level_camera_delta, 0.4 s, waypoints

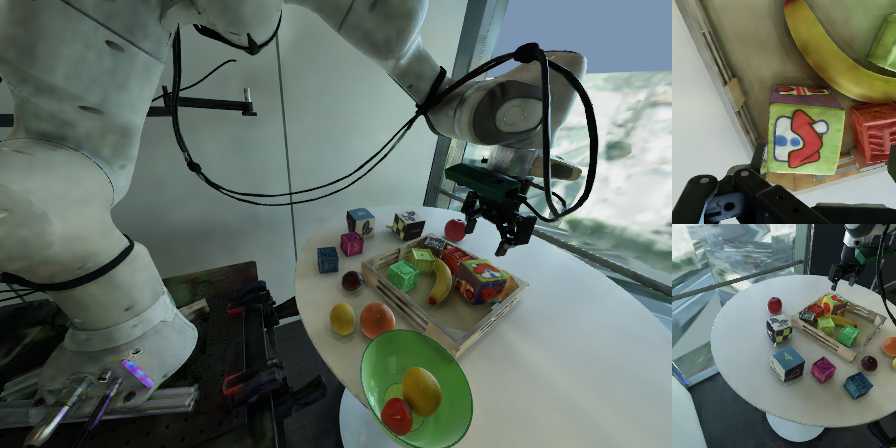R 343 275 422, 2 100 2, -22 -1 97, 88. Camera 427, 1 48 88, 100 -2 0

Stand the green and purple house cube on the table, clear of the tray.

R520506497498506502501
